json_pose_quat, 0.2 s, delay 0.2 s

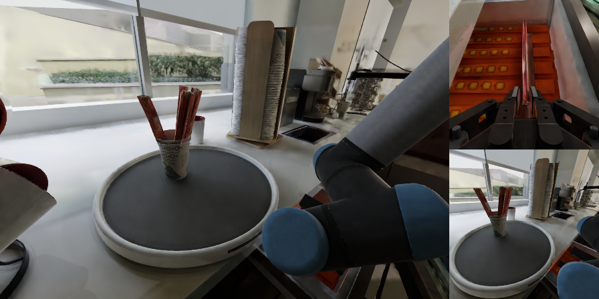R 348 84 -76, -24 -68 -69, -93 37 -5, 15. Camera 427 456 309, 40 -82 -41, -89 -45 4
{"arm": {"position": [0.348, 0.084, -0.076], "rotation": [0.312, 0.508, -0.767, 0.239], "gripper": 0.015}}

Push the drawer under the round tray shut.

{"arm": {"position": [0.298, 0.124, 0.000], "rotation": [0.244, 0.510, -0.792, 0.230], "gripper": 0.024}}
